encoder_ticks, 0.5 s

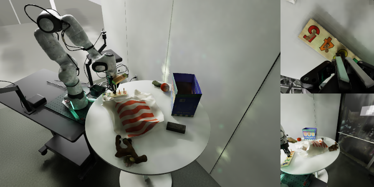R joints 41 -18 4 -174 2 157 -127, 217 210 36, 0 -1 -100, -18 -98 1, 9. Camera 941 -609 857, -39 68 -62, 87 50 0
2513,1840,2094,63,2074,3839,599,9

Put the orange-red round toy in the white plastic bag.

2522,1854,2081,75,2083,3840,581,34
